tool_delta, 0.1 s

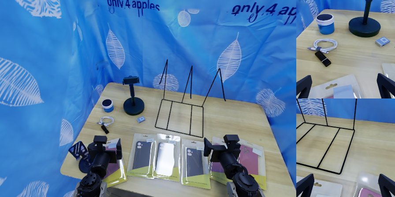R 300 610 287, -1 36 93, 100 2 0, 89. L -174 624 289, 4 37 93, 100 -1 -4, 89. Base. Camera 708, 0 75 66, 100 0 0

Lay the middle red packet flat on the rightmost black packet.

R505503499498503501499 L500500500 B500500500
